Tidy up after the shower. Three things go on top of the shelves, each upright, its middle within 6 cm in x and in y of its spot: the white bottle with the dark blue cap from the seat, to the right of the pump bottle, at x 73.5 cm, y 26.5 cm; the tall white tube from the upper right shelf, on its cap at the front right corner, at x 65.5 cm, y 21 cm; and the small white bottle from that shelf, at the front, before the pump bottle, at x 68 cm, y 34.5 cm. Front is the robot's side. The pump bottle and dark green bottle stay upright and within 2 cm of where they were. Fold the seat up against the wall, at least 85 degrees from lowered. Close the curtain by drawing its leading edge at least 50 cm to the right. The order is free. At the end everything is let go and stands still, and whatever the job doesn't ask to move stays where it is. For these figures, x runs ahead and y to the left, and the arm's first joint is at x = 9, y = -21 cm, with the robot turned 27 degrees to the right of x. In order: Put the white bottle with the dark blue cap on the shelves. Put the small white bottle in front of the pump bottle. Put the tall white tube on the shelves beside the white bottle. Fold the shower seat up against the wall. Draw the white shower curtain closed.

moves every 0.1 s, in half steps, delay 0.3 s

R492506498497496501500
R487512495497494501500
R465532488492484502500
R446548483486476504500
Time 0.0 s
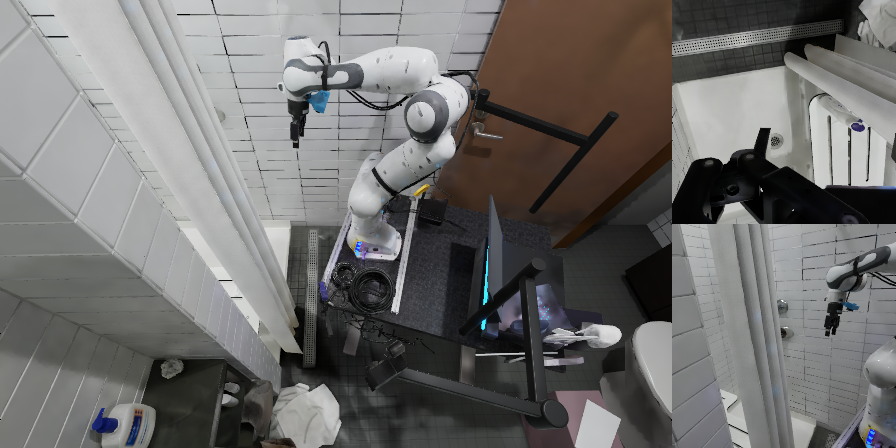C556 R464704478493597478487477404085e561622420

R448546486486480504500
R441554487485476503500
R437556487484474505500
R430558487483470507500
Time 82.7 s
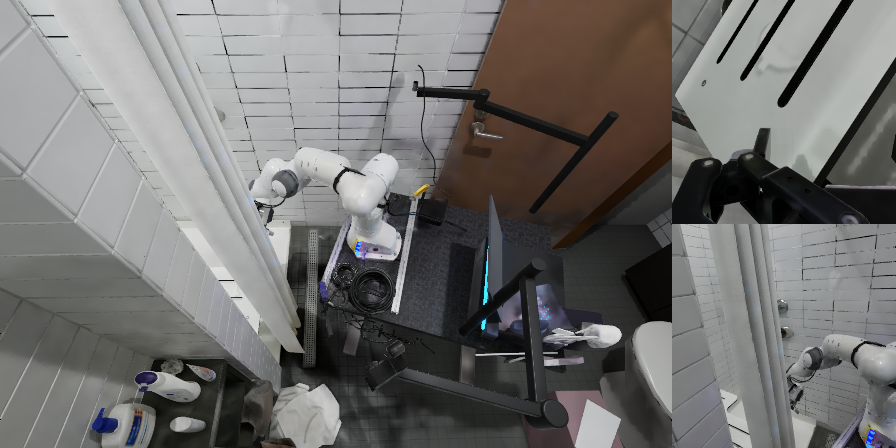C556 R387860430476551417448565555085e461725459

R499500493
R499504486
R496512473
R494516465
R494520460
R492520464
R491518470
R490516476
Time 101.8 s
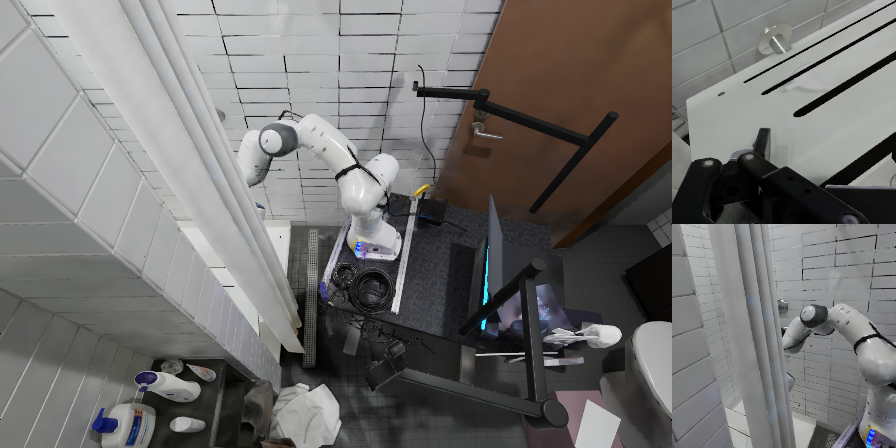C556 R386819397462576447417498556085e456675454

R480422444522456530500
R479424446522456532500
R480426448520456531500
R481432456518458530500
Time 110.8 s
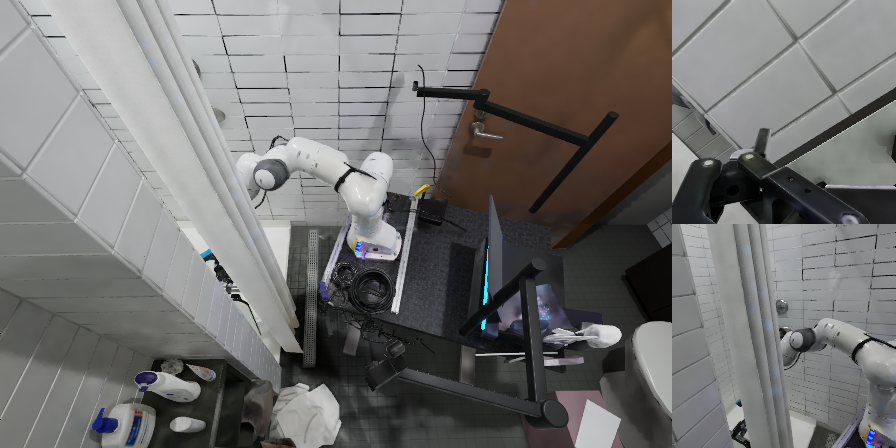C556 R388795360512502401423564492085e449696443

R518512475506502492500
R518512475506502492500
R500500500500500500500
R500500500
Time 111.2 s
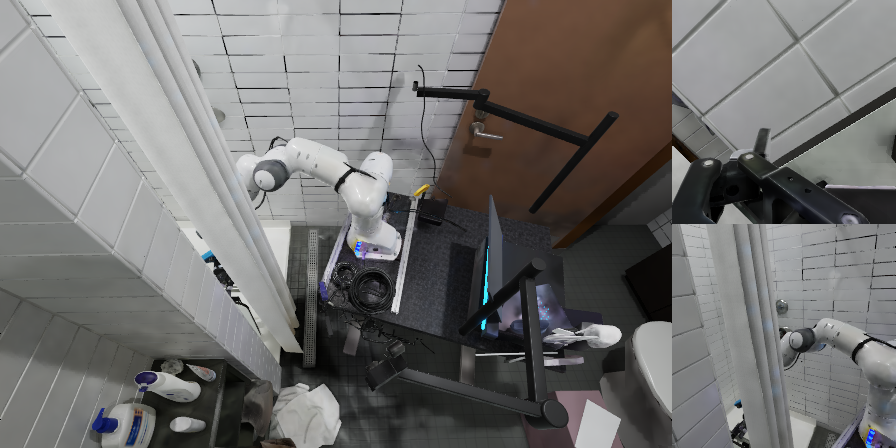C556 R388795358512502401423564492085e448696442

hold
hold
R504504502
R504506502
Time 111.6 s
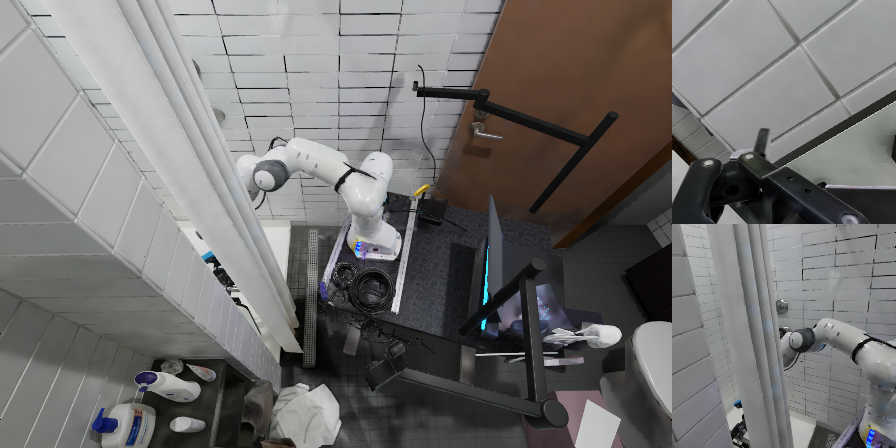C556 R388794357512501401422562491085e448696442

R504506500
R504506502
R504506500
R504506500
R504506502
R504506502
R504506502
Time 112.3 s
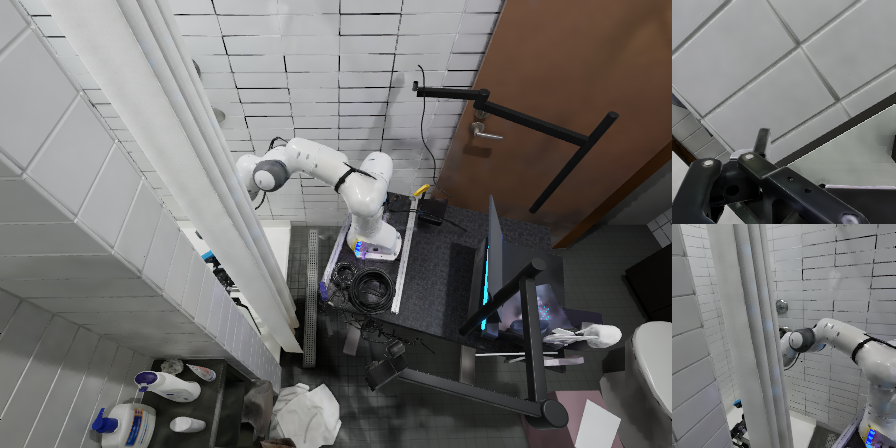C556 R388794357512501401423563491085e448696442

R504506502
R502504501
R502504501
hold
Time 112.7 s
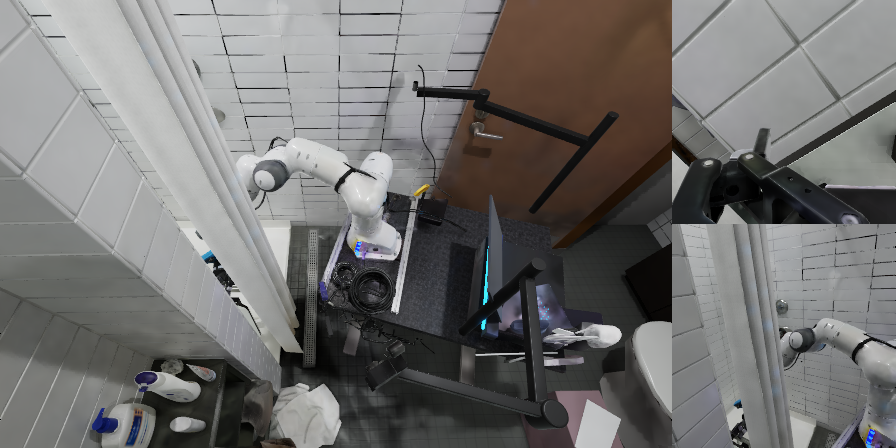C556 R388794357512501401423564491085e448696442

hold
hold
hold
R496500503
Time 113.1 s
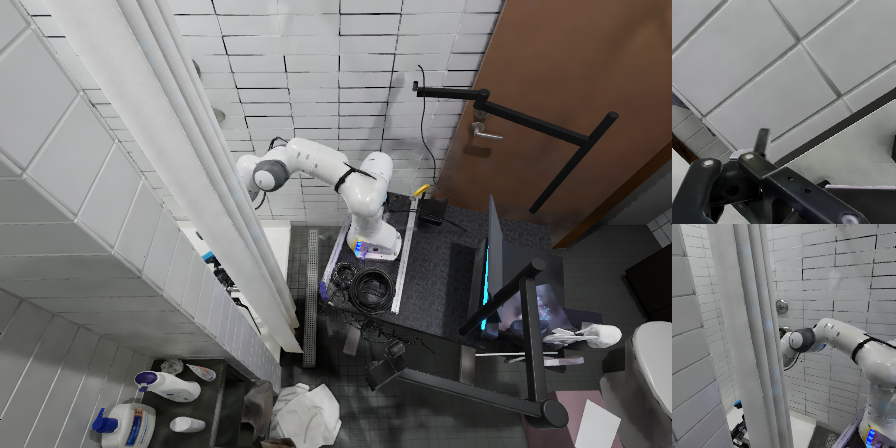C556 R389795357512501401424564491085e448696442

R496500498
R496498495
R497498489
R497498485
R497498480
R499498477
R499498472
R500498470
R499498468
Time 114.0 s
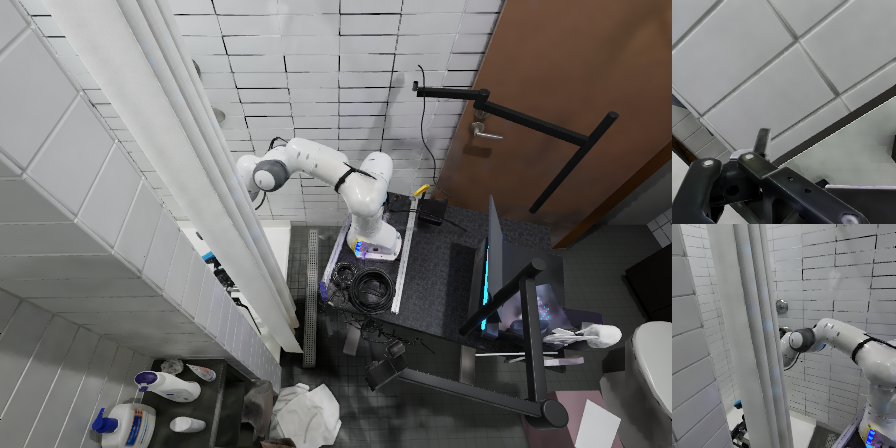C556 R388795357512502401424564492085e448696441

R500496466
R500498466
R500498466
R499498468
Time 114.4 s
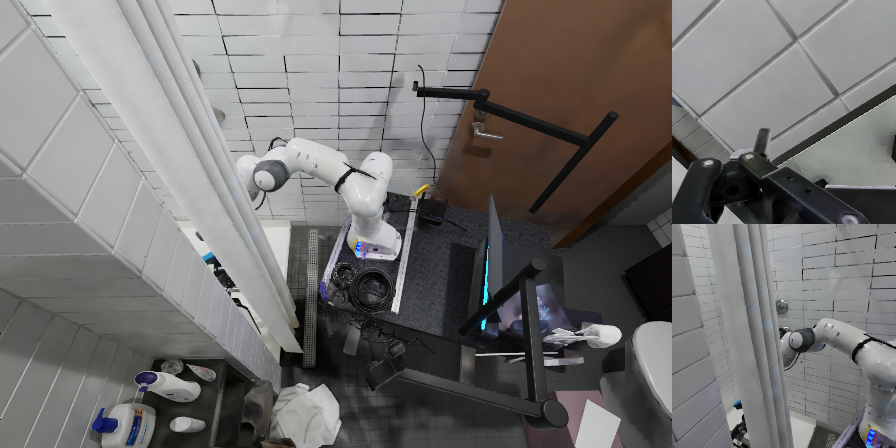C556 R388795356512503401423564492085e448696441

R500496470
R500496475
R500496479
R498496483
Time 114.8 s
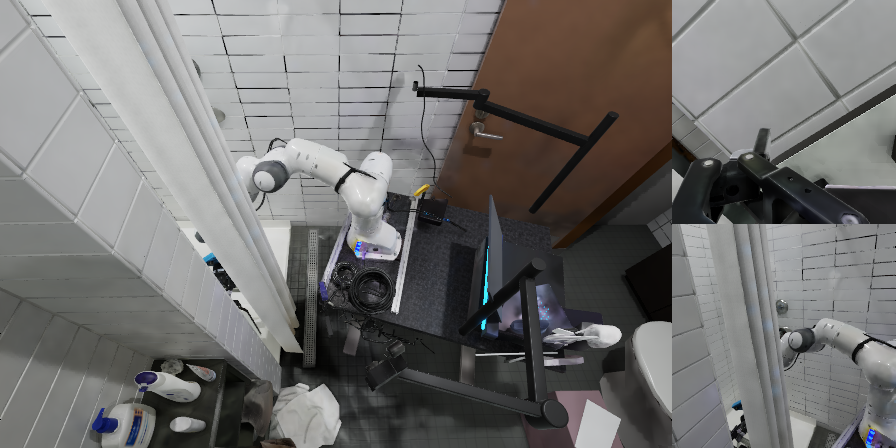C556 R388795354513503401423564492085e448696440

R497496485
R498496487
R497498489
R497498494
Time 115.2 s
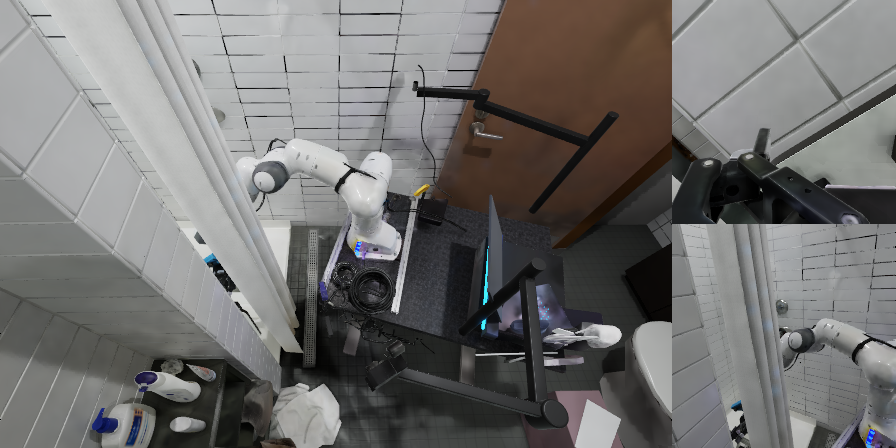C556 R389795352513503401423564492085e448696440

R497498496
R497498496
R496496503
R494496508
R488492535
R483488561499504502500
R480484589
R481482612499506502500
R485478621
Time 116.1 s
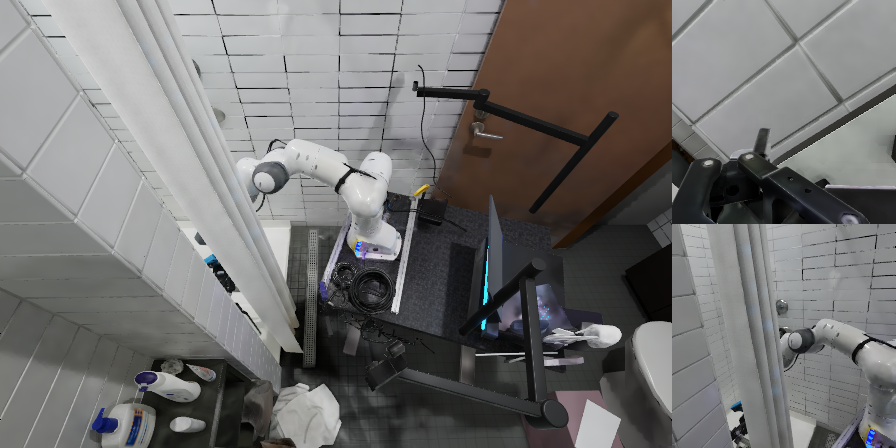C556 R388795353512502401423564492085e448696441

R489476623501502503500
R493476619501500503500
R497476616503500504500
R501480591
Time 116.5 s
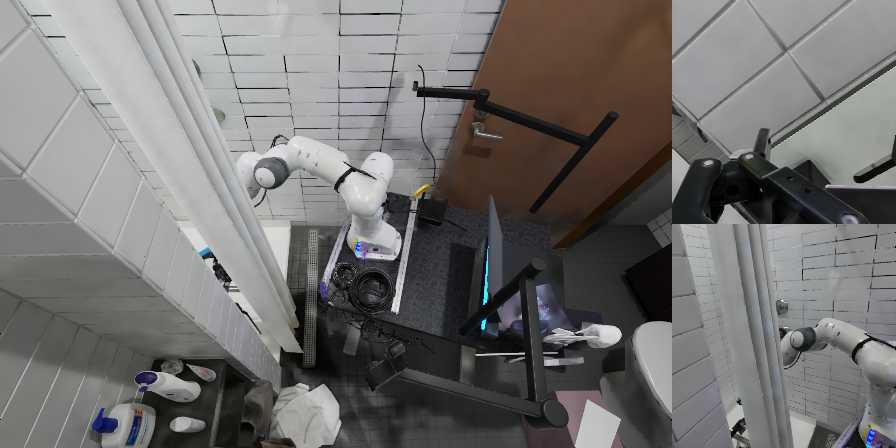C556 R384794367506501400423564496085e450696446

R505470589503498504500
R507460590503496506500
R507454592503496506500
R516422597503496511500
